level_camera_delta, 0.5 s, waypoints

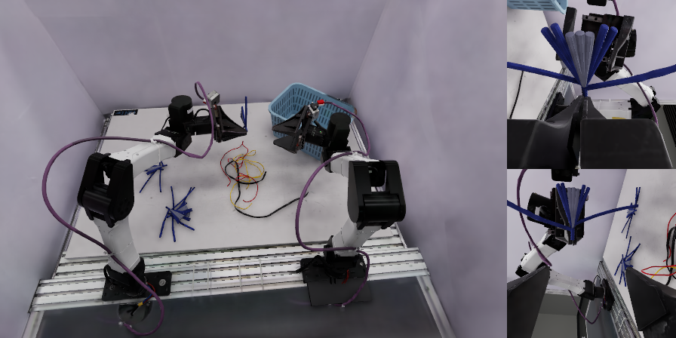R 68 623 564, -91 1 42, 11 97 22, 86. L -43 604 563, 97 10 23, 13 -98 -12, 3. Camera 864, -1 82 57, 100 1 0

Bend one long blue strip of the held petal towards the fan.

R484480503501491511500 L524502499505507492497
